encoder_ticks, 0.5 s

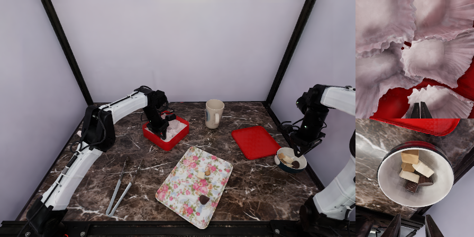R joints -10 95 74 -78 6 -38, 246 -471 115, -17 -5 -98, 43 -90 -3, 32. L joints -32 153 144 -77 20 8, 411 77 30, -14 -32 -94, -63 -70 33, 4. Camera -171 -3 652, 76 1 -65, 0 -100 -1
1935,3125,2890,1161,2111,1611,32,1681,3786,3683,1168,2271,2142,4

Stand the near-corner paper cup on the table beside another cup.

1935,3125,2890,1161,2111,1611,31,1684,3704,3652,1165,2283,2137,3
